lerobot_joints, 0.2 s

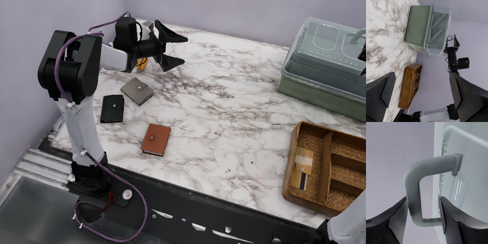R joints -6 113 90 7 12 90, 607 -368 243, 91 -30 -28, -28 4 -96, 44. L joints 6 112 61 34 52 -80, 476 203 155, 67 -72 -19, 17 -10 98, 79. Camera -119 0 714, 49 16 -85, 30 -95 -1
{"right_j1.pos": -5.8, "right_j2.pos": 113.2, "right_j3.pos": 89.7, "right_j4.pos": 7.5, "right_j5.pos": 12.2, "right_j6.pos": 90.4, "right_grip.pos": 54, "left_j1.pos": 5.6, "left_j2.pos": 111.8, "left_j3.pos": 61.4, "left_j4.pos": 33.9, "left_j5.pos": 51.7, "left_j6.pos": -80.0, "left_grip.pos": 96}

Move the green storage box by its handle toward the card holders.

{"right_j1.pos": -6.3, "right_j2.pos": 114.2, "right_j3.pos": 91.4, "right_j4.pos": 6.7, "right_j5.pos": 12.2, "right_j6.pos": 90.4, "right_grip.pos": 54, "left_j1.pos": 5.6, "left_j2.pos": 111.8, "left_j3.pos": 61.4, "left_j4.pos": 33.9, "left_j5.pos": 51.7, "left_j6.pos": -80.0, "left_grip.pos": 98}
